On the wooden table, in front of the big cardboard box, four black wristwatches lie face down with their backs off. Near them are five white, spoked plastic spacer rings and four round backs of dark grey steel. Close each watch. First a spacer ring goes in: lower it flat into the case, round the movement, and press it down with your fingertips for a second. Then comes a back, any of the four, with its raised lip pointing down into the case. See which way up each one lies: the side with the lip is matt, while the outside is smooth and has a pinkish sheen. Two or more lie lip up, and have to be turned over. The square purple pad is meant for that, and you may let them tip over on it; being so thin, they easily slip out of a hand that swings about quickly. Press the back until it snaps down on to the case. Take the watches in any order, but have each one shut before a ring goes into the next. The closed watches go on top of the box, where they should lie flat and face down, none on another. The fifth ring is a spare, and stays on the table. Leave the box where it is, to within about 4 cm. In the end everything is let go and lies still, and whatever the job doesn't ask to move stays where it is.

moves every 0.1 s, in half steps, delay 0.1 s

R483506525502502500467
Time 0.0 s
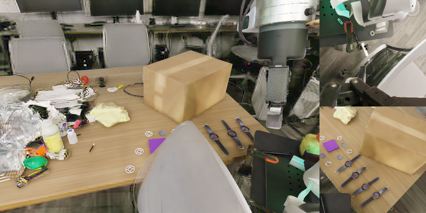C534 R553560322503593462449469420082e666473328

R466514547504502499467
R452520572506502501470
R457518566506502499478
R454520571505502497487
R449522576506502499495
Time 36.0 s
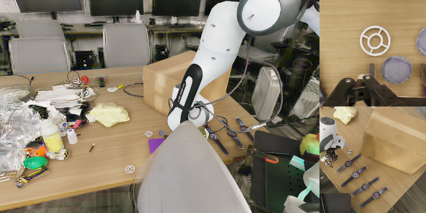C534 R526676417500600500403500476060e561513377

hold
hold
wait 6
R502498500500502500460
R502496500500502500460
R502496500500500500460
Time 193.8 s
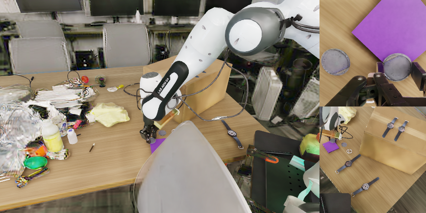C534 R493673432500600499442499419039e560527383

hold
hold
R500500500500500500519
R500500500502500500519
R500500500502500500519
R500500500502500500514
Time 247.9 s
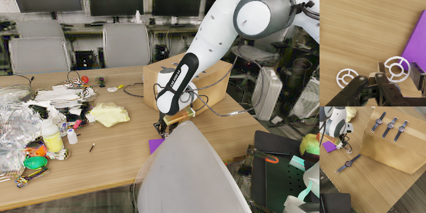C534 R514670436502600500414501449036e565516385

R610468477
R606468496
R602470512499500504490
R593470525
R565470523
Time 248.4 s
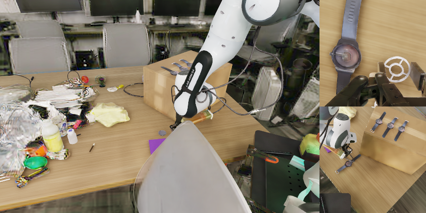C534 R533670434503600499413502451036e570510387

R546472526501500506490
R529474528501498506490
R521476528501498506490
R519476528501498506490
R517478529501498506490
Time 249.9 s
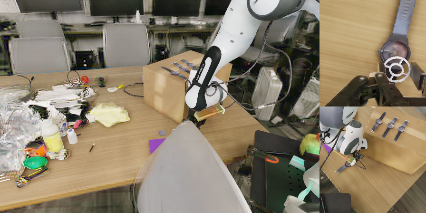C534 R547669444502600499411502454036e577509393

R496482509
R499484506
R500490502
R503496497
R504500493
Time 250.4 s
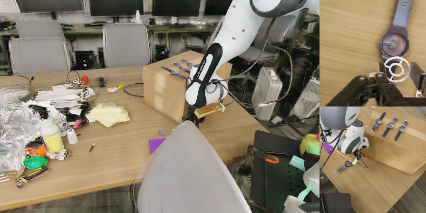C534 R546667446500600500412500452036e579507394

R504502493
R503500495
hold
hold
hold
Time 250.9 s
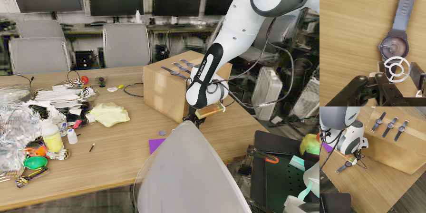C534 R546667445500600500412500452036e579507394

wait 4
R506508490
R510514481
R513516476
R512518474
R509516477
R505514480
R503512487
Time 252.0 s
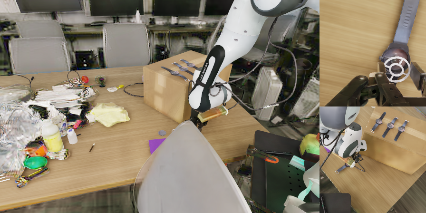C534 R549669441500600500412500452036e579507394

R499516494
R496520499
R494518501
R495520503
R495522503
R495520503
R495520503
R495518503
R495518503
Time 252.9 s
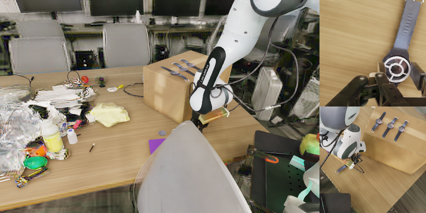C534 R550670440500600500412500452036e579507394

R493516504
R493514506
R493508506
R495504505
hold
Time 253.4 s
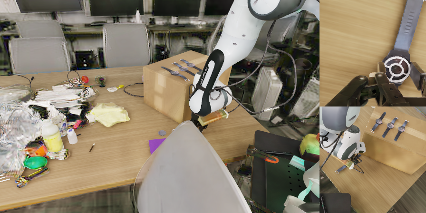C534 R549672440500600500412500452036e578509394

hold
hold
R501498498
R501498498
R501498498
R503498497
R503498497
R503498497
R503498497
R503498497
R503500497
R503500497
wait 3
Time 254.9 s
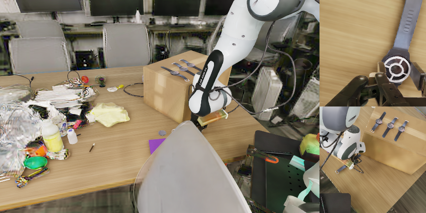C534 R549672440500600500412500452036e578510394

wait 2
R500498500500500500514
R500498500500500500509
R500492500500500500509
R500488500
R500476500
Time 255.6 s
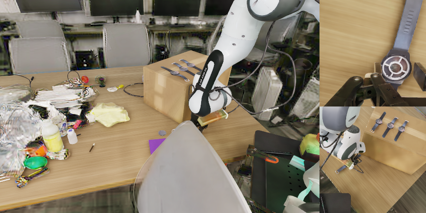C534 R549672440500600500412500452045e578509394

R500466500
R500468500500500500460
R501474498498500499460
R505486495498500499463
R505494495498500499472
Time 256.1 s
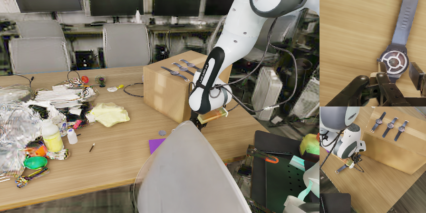C534 R548669441499600500412499452029e578508394

R503506497498500499480
R500514500498500499488
R500514502
R500520502
R499524502
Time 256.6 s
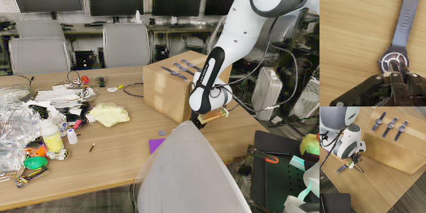C534 R549670440499600500412500452005e578507394

R497524505
R496526507
R494526508
R492526510
R492526510
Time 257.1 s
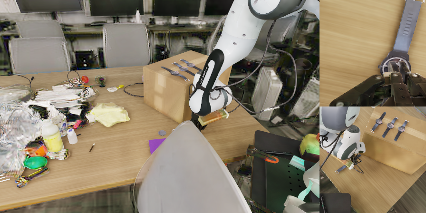C534 R549672439500600499412500452005e578509394

R492522510
R492520510
R492518510
R492518510
R492518510
R492518510
R492518510
R494518508
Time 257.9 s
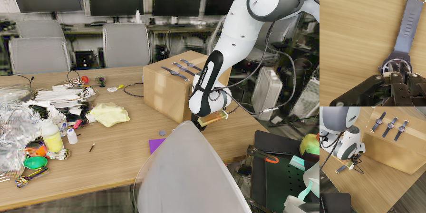C534 R549673440500600499412500452005e578510394

R494518508
R494518508
R494518508
R495518505
R495518505
R495518505
R495518505
R495518505
R495518505
R495518505
R495518505
R495518505
R495518505
R497504505
R499492502
R499480502
R499468502
R491450498500498500540
R485432491500498500540
R464438470500492498540
R448448449498486499540
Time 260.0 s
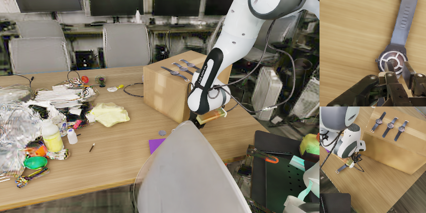C534 R546670441499600500412499452019e577508393

R446464441497484497536
R438476456499480496528
R432484476499480496520
R427488495499478496512
R423492523499478496500
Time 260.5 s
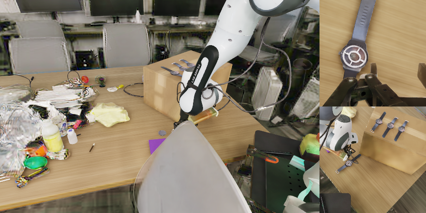C534 R533666433498600500418498443058e573506388

R424498543499476496500
R427504555501476496500
R427510563501474496500
R427514563501472496500
R430516560499472496500
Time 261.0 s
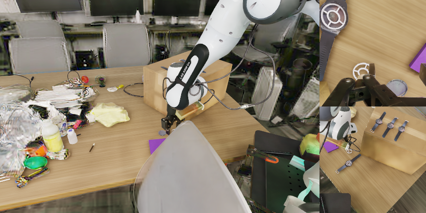C534 R518664440498600500425499434060e570511387

R446514548499478496500
R462528536499484496500
R476536529499486496500
R485542522499488496500
R488540519499490496500
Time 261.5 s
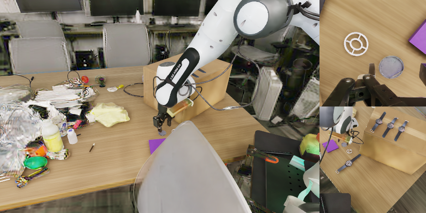C534 R509667447499600500431499428060e567519389

R490534517499492496500
R495526514500492498500
R499522511500492498500
R502520508500492498500
R504520507500494498500
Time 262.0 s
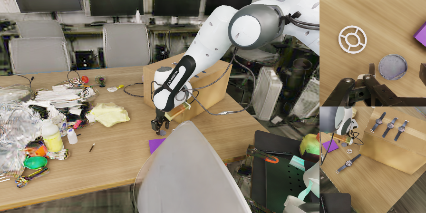C534 R507673448499600500432500427060e566526390

R503518505500494498500
R503512505500494498500
R504508507500494498500
R504502507500494498500
R505500505500494498500
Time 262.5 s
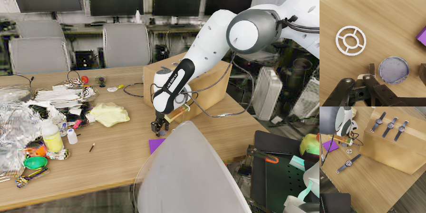C534 R507676448499600500432500427060e565528391

R505500505500494498500
R507500504500494498500
R507500502
R505500503
hold
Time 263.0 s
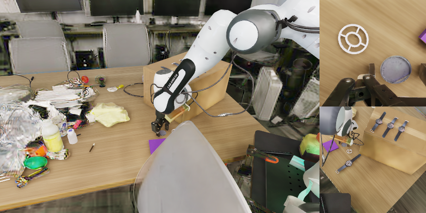C534 R507676449500600500433500425060e566529391

hold
hold
hold
hold
hold
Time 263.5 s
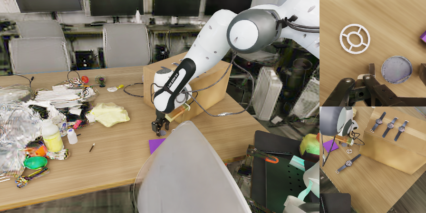C534 R507676449500600500434500425060e566529392

hold
R500500500500500500460
R500500500500500500460
R500500500500500500460
R500500500500500500460
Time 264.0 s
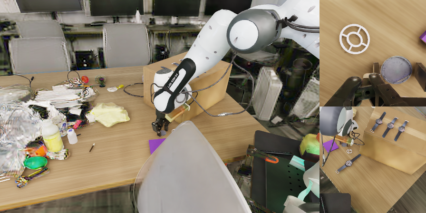C534 R507676449500600500434500425045e566529392

R499502496500500500460
R501504494500500500461
R501492494500500500461
R501482496500500500461
R499462494
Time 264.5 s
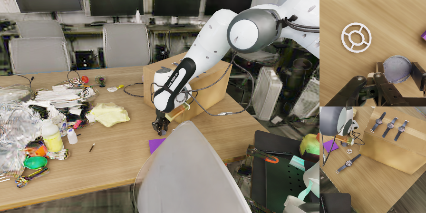C534 R507675450500600500434500425039e566528391

R498444492
R485430473500498500490
R473424451500494498490
R481436449500494498490
R474454436499492496490
R475470434499492496490
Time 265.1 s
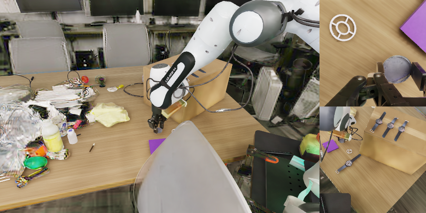C534 R501668445499600500437499423039e565524389

R474480434499492496490
R483482449
R491492463501498498490
R496500474
R500506482
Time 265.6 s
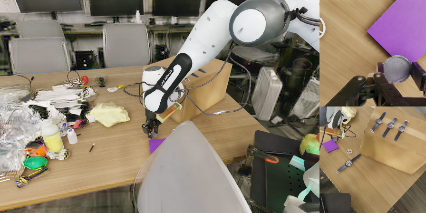C534 R495668435499600498442498419039e562523385

R499510486503502497490
R497512488
R494512491
R492512494504502501490
R492506500
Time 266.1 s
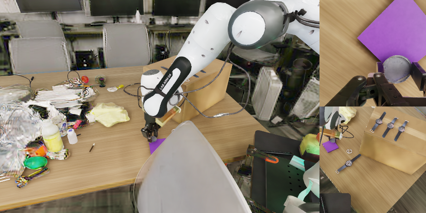C534 R495670431501600498443499418039e561524384

R491508506
R490510511
R490508511505502503490
R490506511505502503490
R490502511505502503490
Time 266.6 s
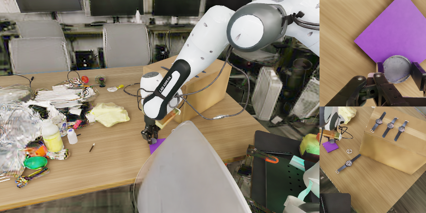C534 R495672430502600497443499418039e561525384

R490498511505504503490
R490496511505504503490
R492498510505504503490
R494498508
R498500507
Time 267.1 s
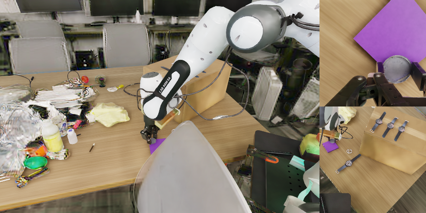C534 R494672431501600498442499418039e561526384

R499500504
hold
hold
hold
hold
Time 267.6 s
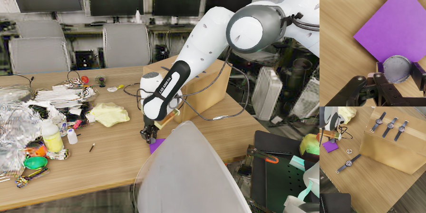C534 R493673432500600499441499419039e561526384

R498500500
R494500499
R494500499
hold
hold
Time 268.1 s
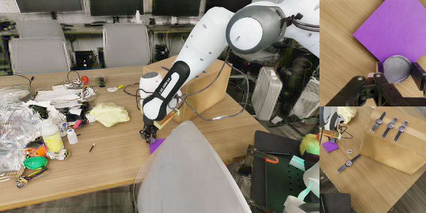C534 R493672432500600500442500419039e560526383

hold
hold
hold
R502498500500498498519
R502498500500498498519
R501498498500498498519
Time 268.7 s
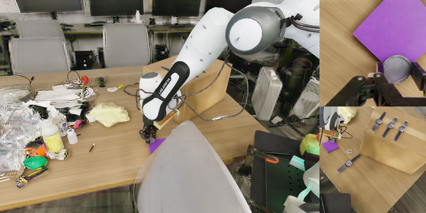C534 R492673432500600500442500419042e560526383

R503498497500498498513
R502486500500498500505
R500472502503498503500
R499472502513500518500
R499474502522500530500
